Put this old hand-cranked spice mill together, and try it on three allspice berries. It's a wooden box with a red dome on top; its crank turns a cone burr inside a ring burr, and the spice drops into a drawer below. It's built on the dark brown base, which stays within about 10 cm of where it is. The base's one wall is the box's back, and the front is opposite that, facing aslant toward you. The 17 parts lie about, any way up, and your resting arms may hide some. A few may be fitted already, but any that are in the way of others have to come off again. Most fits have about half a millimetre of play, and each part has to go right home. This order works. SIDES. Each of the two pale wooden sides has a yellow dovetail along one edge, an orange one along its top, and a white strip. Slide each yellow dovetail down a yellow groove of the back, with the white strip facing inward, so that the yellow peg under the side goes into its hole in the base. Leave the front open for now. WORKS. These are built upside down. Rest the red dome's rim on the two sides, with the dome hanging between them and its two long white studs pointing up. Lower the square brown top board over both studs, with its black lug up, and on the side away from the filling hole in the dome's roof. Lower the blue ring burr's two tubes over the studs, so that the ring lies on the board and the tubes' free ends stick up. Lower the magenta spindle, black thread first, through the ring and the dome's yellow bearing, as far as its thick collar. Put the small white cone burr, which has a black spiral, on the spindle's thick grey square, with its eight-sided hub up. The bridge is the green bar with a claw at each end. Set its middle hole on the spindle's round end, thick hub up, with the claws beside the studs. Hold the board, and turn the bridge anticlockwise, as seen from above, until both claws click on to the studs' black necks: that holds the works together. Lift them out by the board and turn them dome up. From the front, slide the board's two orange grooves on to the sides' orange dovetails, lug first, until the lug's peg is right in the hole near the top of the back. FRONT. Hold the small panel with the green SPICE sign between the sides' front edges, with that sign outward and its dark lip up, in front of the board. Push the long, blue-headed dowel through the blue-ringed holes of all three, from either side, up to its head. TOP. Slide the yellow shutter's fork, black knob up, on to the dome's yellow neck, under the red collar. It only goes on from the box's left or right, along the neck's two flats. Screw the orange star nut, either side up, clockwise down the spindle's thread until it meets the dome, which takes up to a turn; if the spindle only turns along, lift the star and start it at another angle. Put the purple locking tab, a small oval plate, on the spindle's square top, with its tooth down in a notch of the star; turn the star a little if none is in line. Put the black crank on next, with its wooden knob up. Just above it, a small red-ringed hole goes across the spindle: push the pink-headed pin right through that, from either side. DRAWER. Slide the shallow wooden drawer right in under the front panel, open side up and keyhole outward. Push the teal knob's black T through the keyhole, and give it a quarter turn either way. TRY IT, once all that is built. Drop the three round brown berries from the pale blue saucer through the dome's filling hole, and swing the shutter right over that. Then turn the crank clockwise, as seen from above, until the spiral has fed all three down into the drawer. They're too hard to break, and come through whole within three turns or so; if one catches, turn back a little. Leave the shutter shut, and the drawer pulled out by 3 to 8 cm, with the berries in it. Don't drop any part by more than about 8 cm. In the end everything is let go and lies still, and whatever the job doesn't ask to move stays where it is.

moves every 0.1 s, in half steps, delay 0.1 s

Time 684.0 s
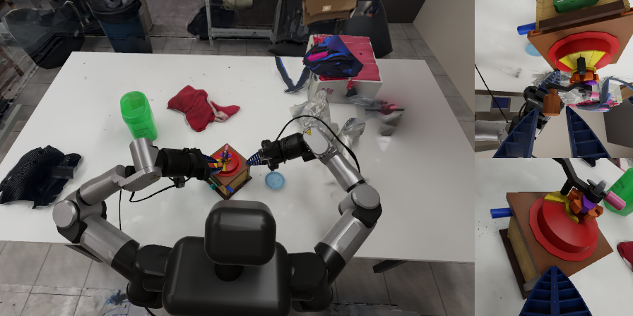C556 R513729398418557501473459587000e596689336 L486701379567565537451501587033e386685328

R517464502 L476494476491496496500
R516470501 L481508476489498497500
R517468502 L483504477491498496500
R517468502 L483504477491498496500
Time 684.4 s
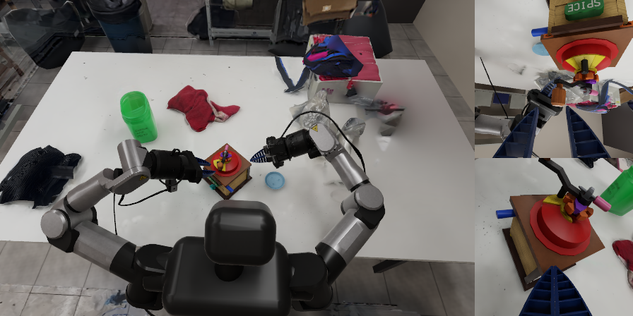C556 R517724398418557502473459587000e597687335 L481699374568565534450508586033e382683321

R513472502 L485504481492498498500
R505482502 L489514488492498498500e492508484
R500488500 L490522490491500496500e490514485
R498492501 L489526488488500495500
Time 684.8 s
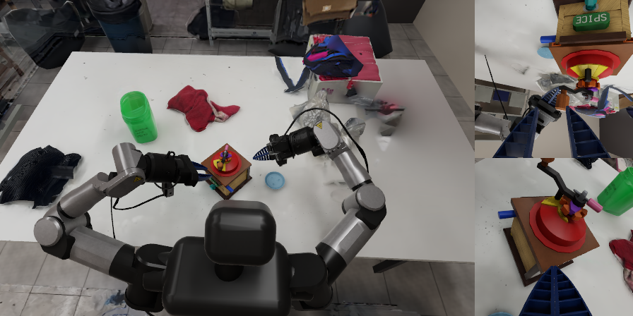C556 R519721399418557502473459587000e597686335 L479701371570565530449515585033e380683316

R498492501 L489526488488498495500
R498492501 L489526488489498497500
R498492501 L487528489487498498500
R500494500e501486497 L491518491492498498500
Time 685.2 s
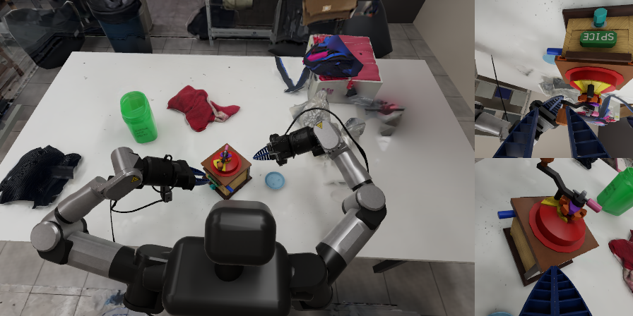C556 R519720399418557502474459587000e597685335 L476706369572565525449524583033e378685313

R499496498e501484497 L494520497492498498500
L495524498492500498500
L495530498489500497500
L493530499489498497500
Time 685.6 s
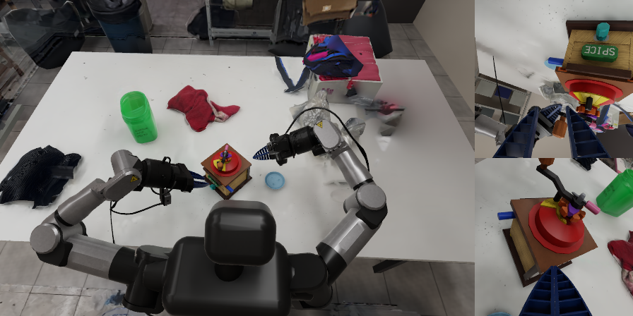C556 R519720399418557502473458587000e597684335 L475711368573565522449530581033e377687311

L493528499489498497500
L494528501489498497500e499530503
L494528501489498497500e500532504
L494522501492500498500
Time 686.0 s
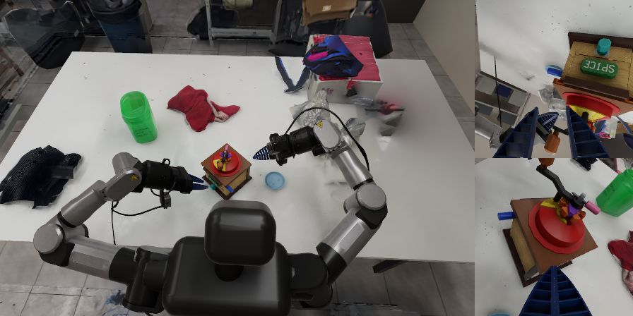C556 R519720399418557502474458587000e597684335 L474717368574565518449537578033e377691312

L495522503492500498500
L496526505492498498500
L494532506490498498500
L495530507490498498500
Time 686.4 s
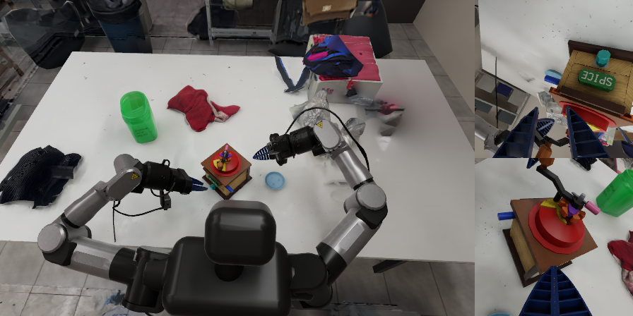C556 R519720399418557502474458587000e597683335 L473721368575564515449542575033e377695312

Re499488498 L495530507490500498500
Re499486498 L497528506490500498500
L497530506490498498500
L496528505492498498500
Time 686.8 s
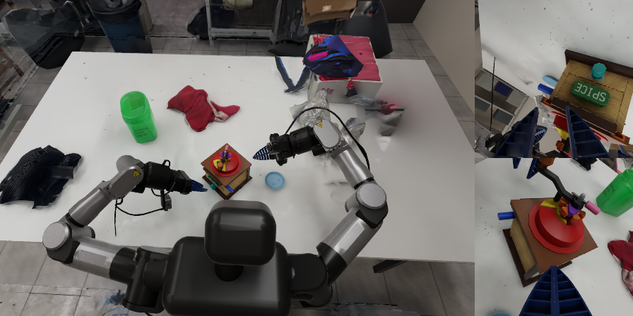C556 R519720399418557502473458587000e597682334 L472727370576564510449549571033e378699314

L496526509492500498500
L498528513490500498500
L500526513490500498500
L500526513491500500500
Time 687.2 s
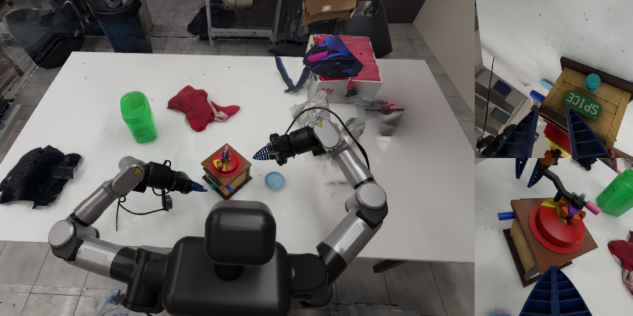C556 R519720399418557502473458587000e597682334 L471733372577563507450554567033e379703316

L500526513491498500500
L500526513490498498500
L500526513490500498500e513528516
L500524513493500499500
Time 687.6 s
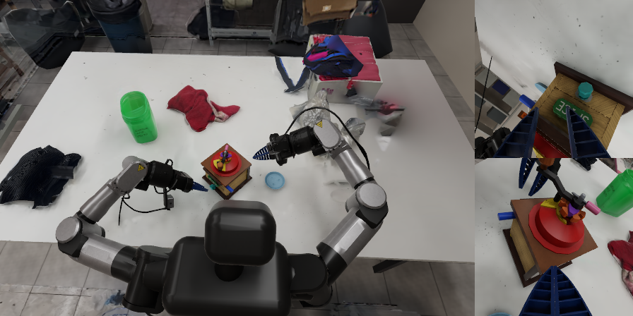C556 R519720399418557502474458587000e597682334 L471738375578563503450559563033e381706319

L501518515495500498500
L501516515493500499500
L503514514493500499500
L505514513
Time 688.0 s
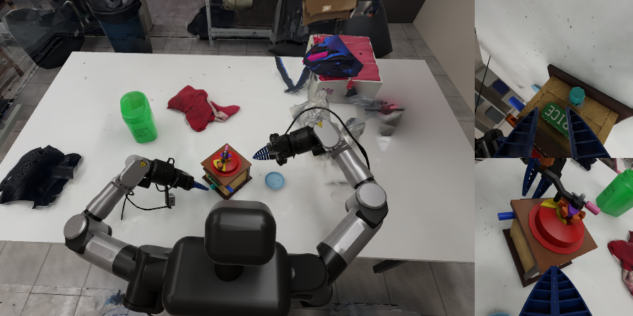C556 R519720399418557502474458587000e597682334 L472742377578562500450562560033e383710322

Re497488499 L504512512496500500500
Re497488499 L503510510
L501510511497498499500e502492508
L500510509497500499500e502490508
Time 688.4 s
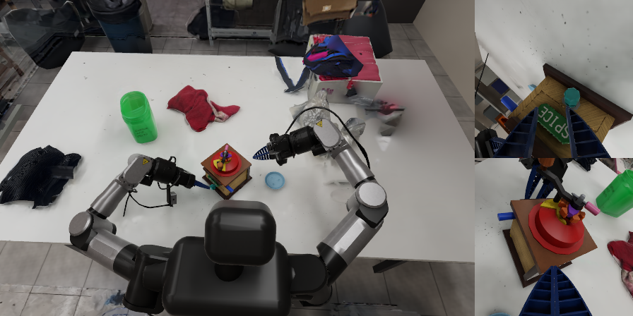C556 R519719399418557502473458587000e597680334 L473744380579562498451565558033e386712325

L499508507496500502500
L501506506
L503506505497500499500
L501506506
